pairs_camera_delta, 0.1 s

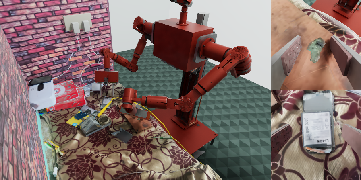R -204 32 1248, -2 99 17, -100 -2 3, 78. L 27 167 1102, 22 29 93, 94 19 -28, 44. Camera 793, 0 -83 -56

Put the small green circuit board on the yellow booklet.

R: rotation rx=+0.1 ry=+0.0 rz=+0.0 grip=+1 | L: position x=+0 y=-1 z=-1 rotation rx=+0.0 ry=+0.1 rz=-0.1 grip=-34
